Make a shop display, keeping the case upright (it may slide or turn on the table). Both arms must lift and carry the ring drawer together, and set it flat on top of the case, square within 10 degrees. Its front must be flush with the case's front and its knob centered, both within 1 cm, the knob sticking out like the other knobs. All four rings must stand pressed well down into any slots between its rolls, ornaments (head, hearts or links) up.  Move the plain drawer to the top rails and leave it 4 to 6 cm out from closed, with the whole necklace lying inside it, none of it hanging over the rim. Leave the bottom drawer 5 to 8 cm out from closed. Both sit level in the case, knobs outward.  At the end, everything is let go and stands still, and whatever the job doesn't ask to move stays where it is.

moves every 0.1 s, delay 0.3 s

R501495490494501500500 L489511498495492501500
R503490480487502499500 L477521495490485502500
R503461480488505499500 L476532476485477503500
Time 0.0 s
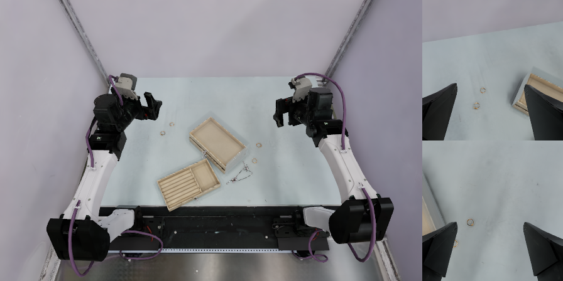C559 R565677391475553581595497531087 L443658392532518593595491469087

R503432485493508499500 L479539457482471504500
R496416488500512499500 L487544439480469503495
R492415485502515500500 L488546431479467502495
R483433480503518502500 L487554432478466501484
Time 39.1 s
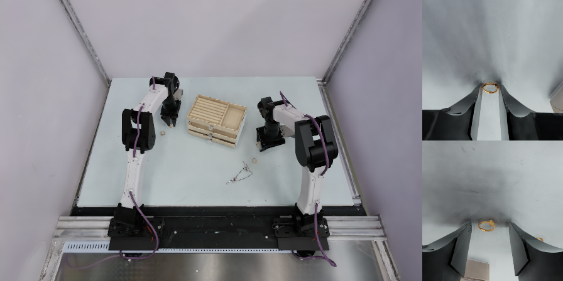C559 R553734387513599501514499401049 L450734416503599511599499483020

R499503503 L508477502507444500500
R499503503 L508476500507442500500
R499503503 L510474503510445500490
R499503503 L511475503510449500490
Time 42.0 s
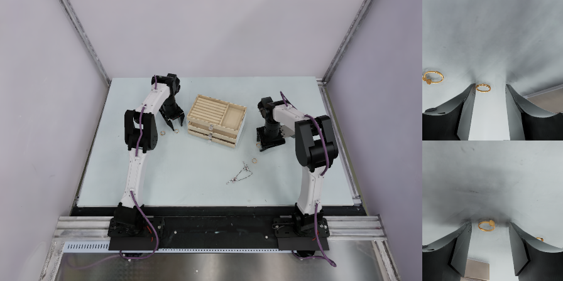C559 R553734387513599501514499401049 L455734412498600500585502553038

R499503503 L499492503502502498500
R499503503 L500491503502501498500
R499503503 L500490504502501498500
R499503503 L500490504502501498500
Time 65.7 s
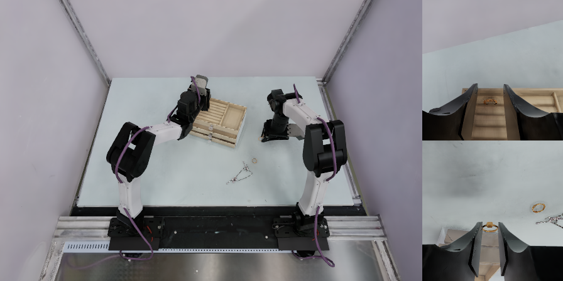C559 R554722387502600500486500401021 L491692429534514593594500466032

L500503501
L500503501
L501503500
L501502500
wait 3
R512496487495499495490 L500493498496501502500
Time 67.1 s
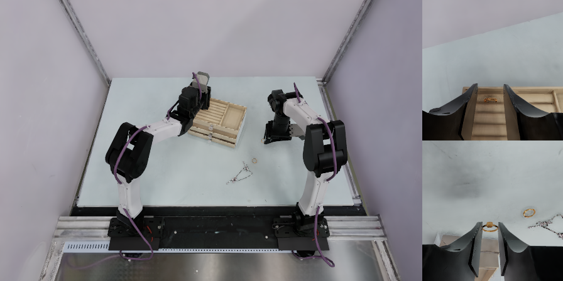C559 R558719385510599496489497401021 L491691429533523592594501466032

R494465509498465456490 L452503463464496512500
R494465515503466455490 L451510457461496512500
R491461522508466455490 L450516452458496512500
R484456529515466457490 L448522450456496511507
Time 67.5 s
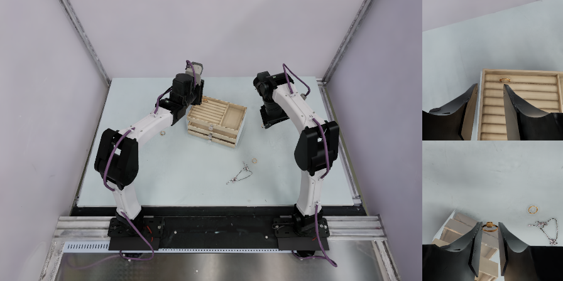C559 R553700393536592514518508402021 L481684424526543586596502471032

R477454534519467459490 L447528451453496511507
R472455532522469463490 L446542464455495509510
R468453532525471467490 L446551475457494508505
R472455527524476473490 L450566487465495505506
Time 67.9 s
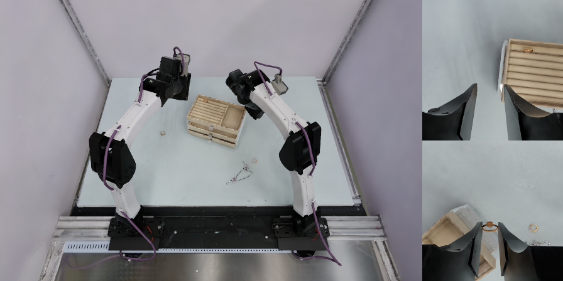C559 R544688399555573541553508416021 L466678416516568572597502477036

R478453521524480477490 L456573498473496503500
R482450520524484483490 L466584490479499502500
R484453517523486486490 L474590482482501501500
R485459516520489488490 L485589476485502500500
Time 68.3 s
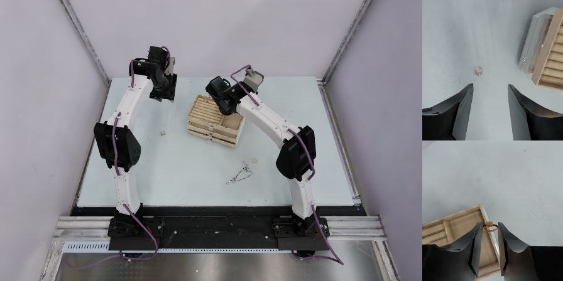C559 R533682404554551567577503436021 L452686415506586550599501486044

R485465514518490489490 L492575480490503499500
R484478510512492489490 L497555488495503499500
R485490505507494488490 L499543491496503499500
R472486515507497494490 L500530493496503499500
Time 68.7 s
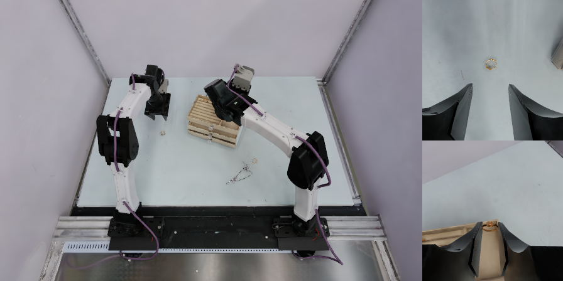C559 R527671409544529585589502454021 L440714409501596529600502491046

R458482526508499499490 L500522494496503499500
R450493533509500503490 L500519492495503499500
R450509533509501505490 L500518490495503499500
R466540522505501502490 L499518489494502499500
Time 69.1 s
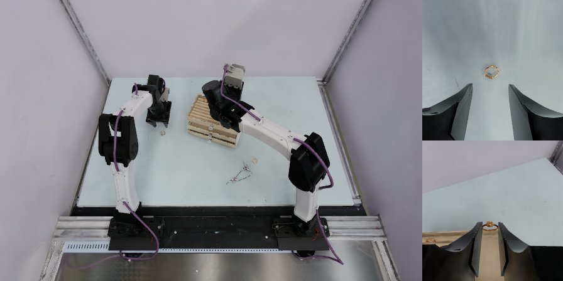C559 R520666412538519590592499461021 L440723408501596529600502490046

R476557516503502500490 L499518488494502499500
R487563509501502499490 L499516489494502499500
R495567504499502497490 L499511492496502499500
R499560501498502496490 L500504496
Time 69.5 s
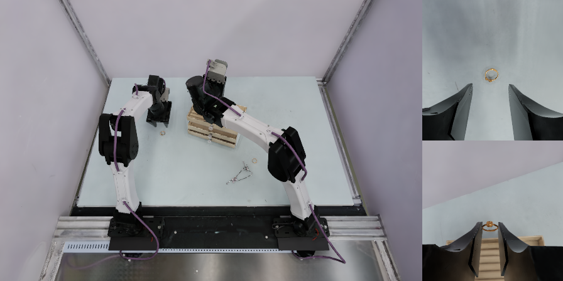C559 R505669420536514592593505463021 L440724408501596529599502490046

R500550499498501496490
R500532500 L501498500
R500520499 L500497501
R500514500 L500497501
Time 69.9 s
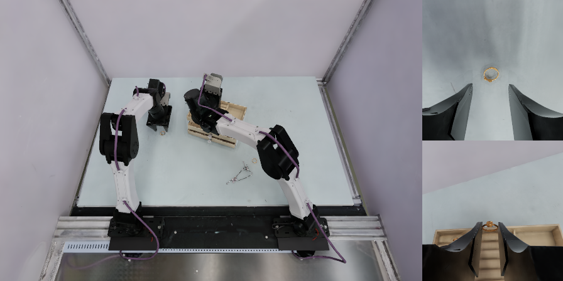C559 R504686422537516592593501462021 L440728405503597524599500488046

R500514499 L500497501
R501515499 L500498501
R501515499499502497490 L500498501
R501515499499501497490 L500498501
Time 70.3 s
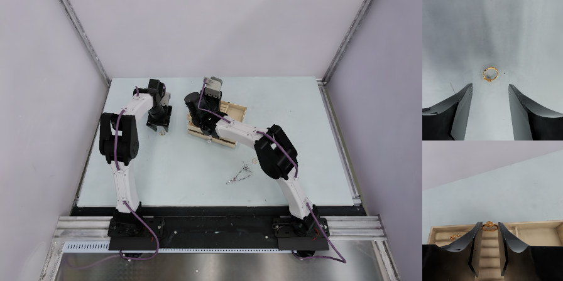C559 R504689422537515592593502462021 L440728405503597524599500488046

R501511499 L500498501
R501505499 L500498501
L500498501
R500496500 L500498501
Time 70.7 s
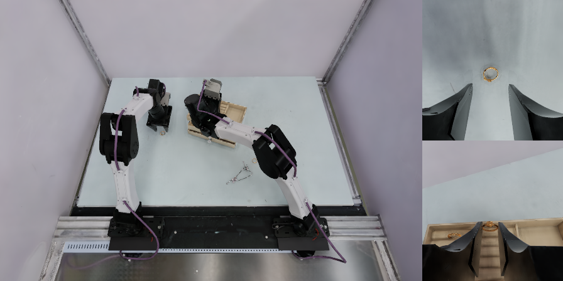C559 R504692422538515591592500462021 L440728405503597524599500488046

R500497500 L500498501
R500498500 L500498501
R500498500 L500498501
L500498501
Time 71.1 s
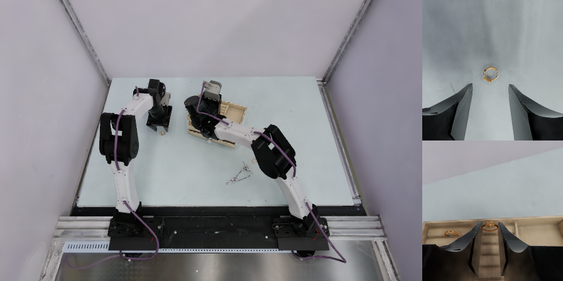C559 R504693421538515591592499461021 L440728405503597524599500488046

R500498500 L500498501
R500498500 L500498501
hold
L500498501
R499500497499499502490 L500505503495499501500
R499501495497498503490 L501511506491499502500
R499504494497498503490 L501518505490500502500
R500506494497498502490 L500530497489500502500
R499503495498497502490 L499532485489500502500
R499501496498497502490 L499526485491500501500
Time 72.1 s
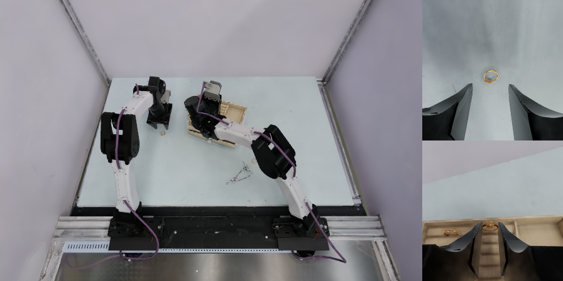C559 R504694421538516591592499461021 L440726409503597525599500488046

R498498497499497503490 L499520487493500501500
R497494498499498503490 L499518487493500501500
R498494498499498503490 L499517488493500501500
R498494498500498503490 L499516488493500501500
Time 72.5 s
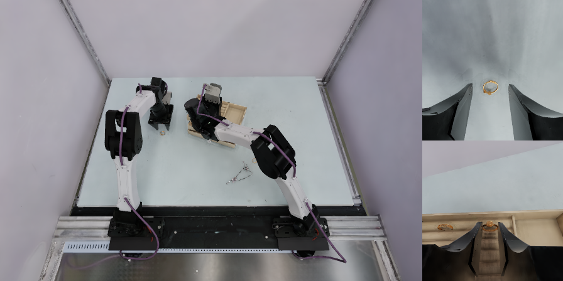C559 R505697420539517591592497461021 L440731409503598520599500488046

R498493499500498503490 L499515489493500501467
R498491499501498503490 L499514490494499501467
R499492499 L499513491494499501476
R500495500 L499509492496500501500
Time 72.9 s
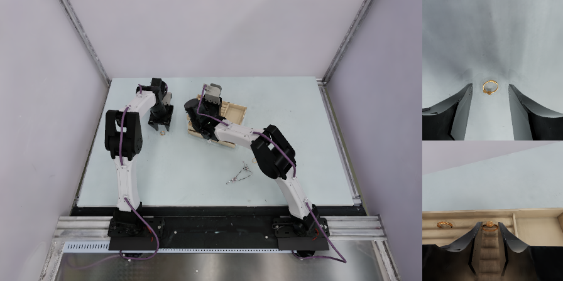C559 R504697420538518591593497462021 L440732409502598520599500488041

L499505493497500501500
R501504500 L500506493497500501500
R500505500 L499506489494500501500
R500504500 L499506484492500501500
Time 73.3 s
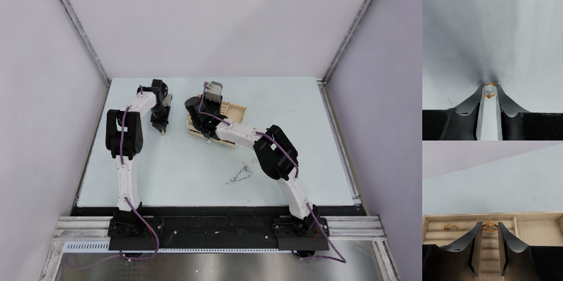C559 R504694420536518592593501464021 L440733408502598518599500488013

R500502501 L498496486493504501500
L499485490495509501500
R500502501 L499480495498520501500
L501475503502531500500
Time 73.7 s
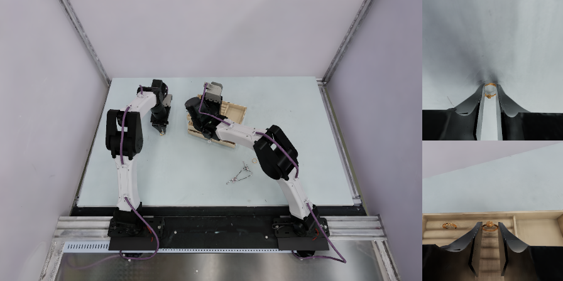C559 R504695419536519592593500464021 L440733407502599517599500488013

L503478509504540500500
L506481510505545499500
R500502501 L508486512506541498500
R500502501 L511490513507535498500
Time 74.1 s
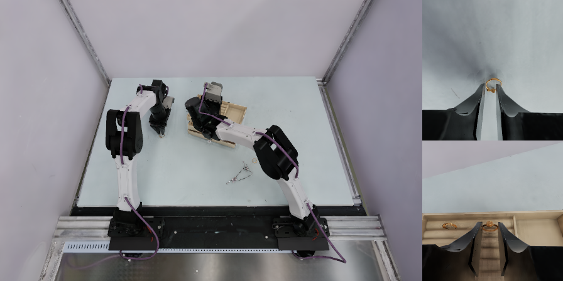C559 R504695419536519592593500464021 L439732404502599511596501473013

R500502500 L511499509505524498500
R500503500 L509508505503516498500
R500503500 L508509502502510498500
R500502500 L507509501501506498500
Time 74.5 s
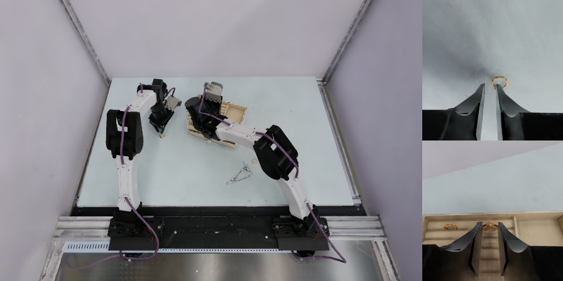C559 R504694420536518592593501464021 L439731405506599510582501442013

R500502500 L507504503502505498500
R500502500 L507502504502504498500
R500502500 L507501504502504498525
R500502500 L507500504502503497525
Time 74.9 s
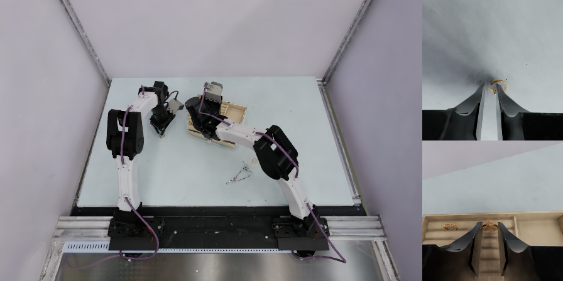C559 R504694420536518592593501464021 L439734404506599509577501436013

R501502500 L507500498499503498519
R500502500 L506500492497503498500
R500502500 L506490497498499499500
R500502500 L506480503500494498500
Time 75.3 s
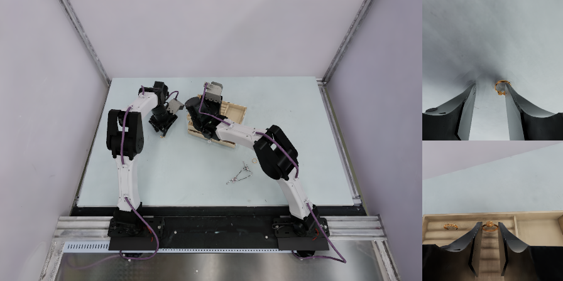C559 R504694420536518592593501464021 L439734405507599510576501435037

R500502500 L505476504501483499500
L505474506502472499500
L503480503501461499500
L501483501500453500500
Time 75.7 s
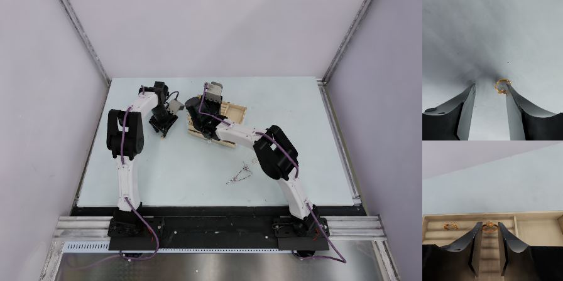C559 R504695420536518592593501464021 L439733404507599509577500437038

L498485502500448500500
L497486503500445501500
L495487504500443501500
L493489505500442501500
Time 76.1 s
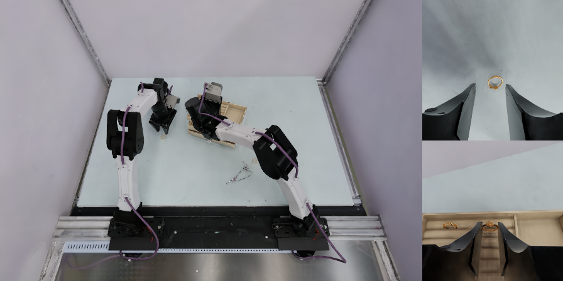C559 R504695420536518592593500464021 L441730404506599510593498464038

L492491506500441501500
L492492506499442501500
L492493506499442500500
L492493507500442500500
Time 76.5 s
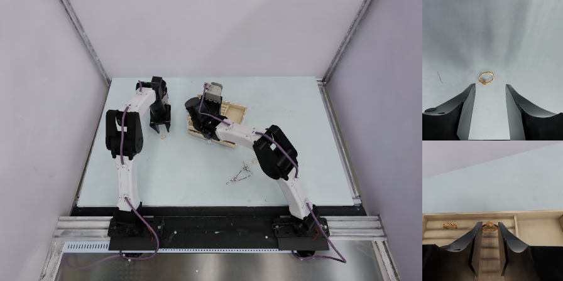C559 R504695420536518592593500464021 L442728404501600509599497513038

L491495506500441500500
L490496505499441500500
L490497503499442500500
L489497501498442500500
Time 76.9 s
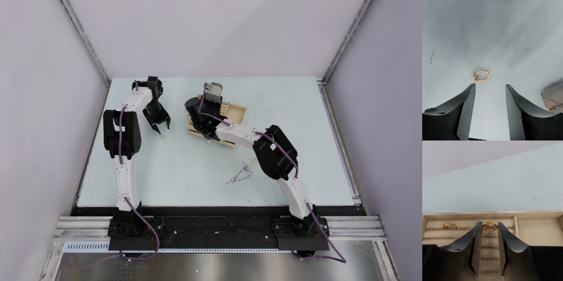C559 R504695420536518592593500464021 L441728404499600507580497561038

L489496500499442500500
L489493501500443500500
L488492501501447500500
L488488503504451500500
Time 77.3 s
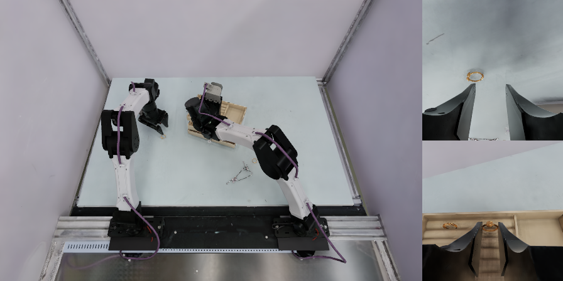C559 R504695420536518592593500464021 L440730405498600503539498592038

L489486505506461500500
L490487505506469501500
L493486508506480501500
L494486508506487501500
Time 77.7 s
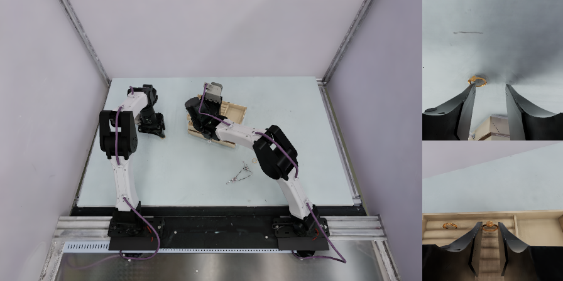C559 R504695420536518592593500464021 L438733402498600496493504600038

L494486507505492501500
L495485505505495501500
L495484505504496501500
L495484504504497501500
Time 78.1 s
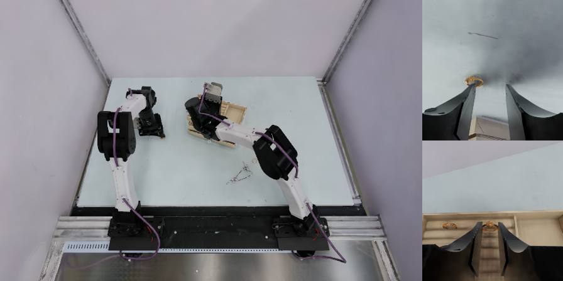C559 R504695420536518592593500464021 L437734403498600497475502597038

L495485504504498501500
L496489503503499501500
L497496501
L498502499
